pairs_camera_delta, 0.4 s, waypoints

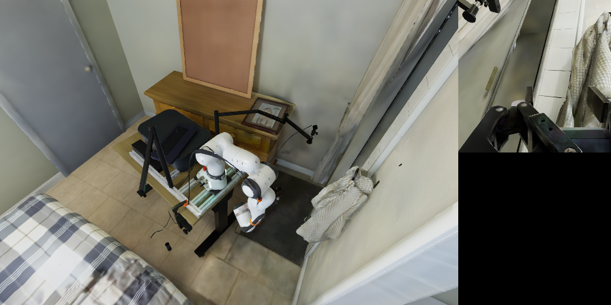R 322 245 1362, 71 -52 -47, -17 53 -83, 62. Camera 1281, 0 -68 -73

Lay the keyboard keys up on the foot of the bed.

position x=-134 y=+37 z=-93 rotation rx=-14.1 ry=-20.3 rz=+15.5
